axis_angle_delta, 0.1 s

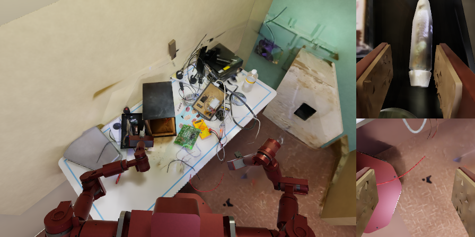R 351 -304 164, 23 9 -97, 34 -94 -1, 45. L 543 248 39, 68 16 -72, 7 -99 -16, 26. Camera 43 -8 1198, 48 2 -88, 4 -100 0

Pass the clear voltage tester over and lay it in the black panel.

right position: 0.0 0.0 0.0; gripper: 4.5
left position: -1.2 -0.2 1.9; rotation: 0.57 0.10 -0.81 1.2; gripper: 2.4
